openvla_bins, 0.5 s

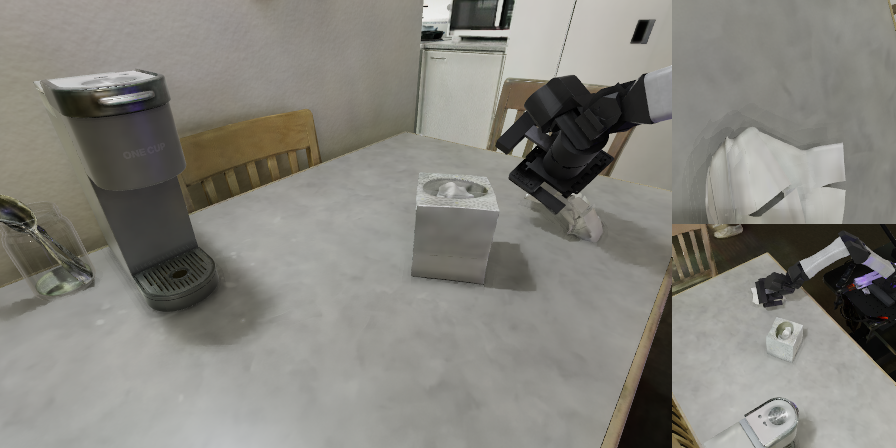R 431 -52 642, 31 21 93, 70 -71 -8, 74. Camera 360, -4 -85 -52

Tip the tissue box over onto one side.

106 103 78 117 75 132 239
